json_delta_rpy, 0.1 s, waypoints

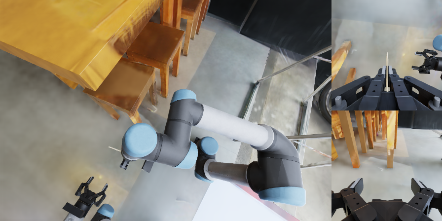R -472 -170 245, -10 93 -35, 99 10 0, 85. L -340 45 495, -26 -19 -95, 12 -98 16, 3. Camera -187 79 1071, -18 34 -92, 88 47 0

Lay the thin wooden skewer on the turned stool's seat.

{"right": {"position": {"x": 0.0, "y": 0.1, "z": -0.1}, "rotation": {"roll": 0.1, "pitch": -0.1, "yaw": -0.8}}, "left": {"position": {"x": -60.8, "y": 81.3, "z": 16.2}, "rotation": {"roll": 2.1, "pitch": 4.6, "yaw": -1.0}, "grip": 0.00}}
